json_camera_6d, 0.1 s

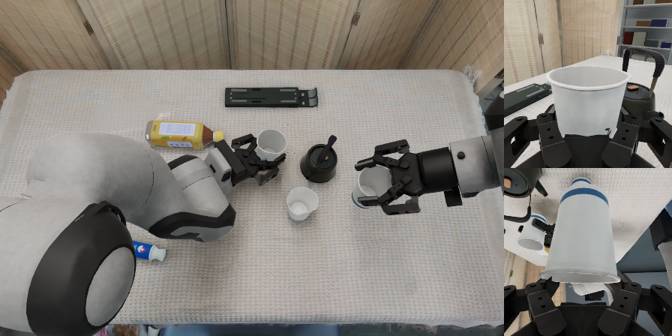R 216 29 658, -84 19 50, -3 91 -41, 62. L 57 -51 873, 82 -43 38, 56 76 -34, 58. Camera 856, 0 -39 -92
{"right": {"position": [0.216, 0.029, 0.658], "rotation": [0.534, 0.362, 0.764, -0.034, 0.912, -0.409], "gripper": 0.062}, "left": {"position": [0.057, -0.051, 0.873], "rotation": [0.142, -0.492, -0.859, 0.559, 0.756, -0.341], "gripper": 0.058}}

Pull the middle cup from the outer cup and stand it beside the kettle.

{"right": {"position": [0.217, 0.040, 0.705], "rotation": [0.532, 0.337, 0.777, -0.013, 0.920, -0.391], "gripper": 0.062}, "left": {"position": [0.060, -0.052, 0.890], "rotation": [0.177, -0.491, -0.853, 0.559, 0.763, -0.324], "gripper": 0.057}}
